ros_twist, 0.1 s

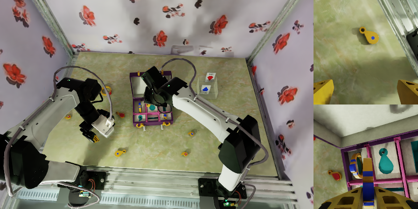R 340 23 151, 37 30 -88, -3 -94 -33, 10. L 179 211 133, -30 -28 -91, -86 49 13, 70. Camera -21 -15 784, 47 2 -88, 6 -100 1

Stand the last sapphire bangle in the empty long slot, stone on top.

right_twist: {linear: {x: 0.056, y: -0.078, z: -0.072}, angular: {x: -0.34, y: -0.10, z: 0.20}}
right_gripper: {position: 0.005}
left_twist: {linear: {x: -0.099, y: -0.121, z: -0.128}, angular: {x: 0.64, y: -0.82, z: -1.18}}
left_gripper: {position: 0.070}
